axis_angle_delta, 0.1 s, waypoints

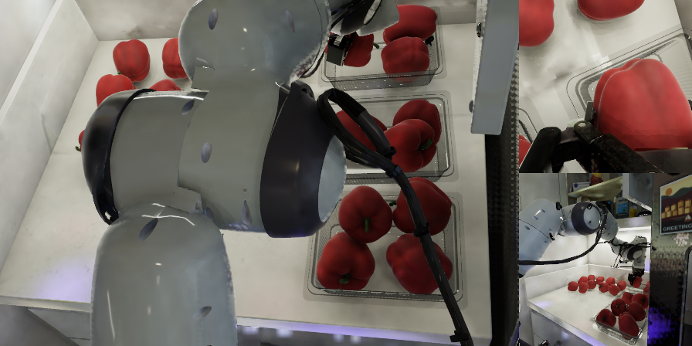R 756 -190 102, 30 14 -94, 86 -46 21, 79. Camera -34 -200 848, 57 18 -80, 1 -98 -21

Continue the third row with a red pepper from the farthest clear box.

position: 0.1 -0.2 0.1; rotation: 0.28 -0.78 0.56 0.3; gripper: 3.9
